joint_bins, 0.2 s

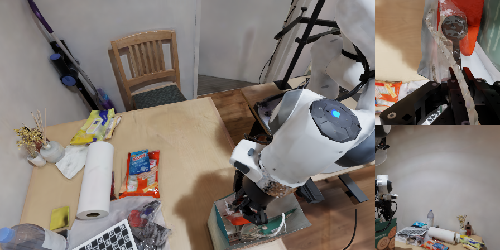R joints -3 8 37 -126 -19 141 51, 502 307 251, 21 -2 -98, 6 100 0, 13. Camera 674 429 788, -17 -61 -77, -96 27 0

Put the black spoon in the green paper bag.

128 128 128 127 127 129 129 0
